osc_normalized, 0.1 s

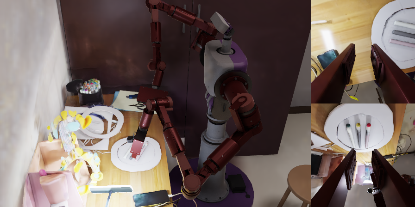R 381 -11 146, 32 62 -72, -89 46 0, 22. L 466 280 160, 25 -8 -97, -29 -96 0, 21. Camera 501 1496 1272, -9 -82 -56, -99 11 0

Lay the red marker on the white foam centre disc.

done
